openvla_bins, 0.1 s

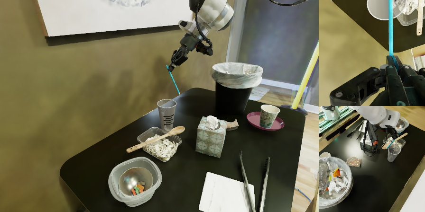R 53 -175 795, -57 78 24, 23 44 -87, 6. Camera 562, -3 -89 -46

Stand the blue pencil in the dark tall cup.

124 135 130 126 125 132 0
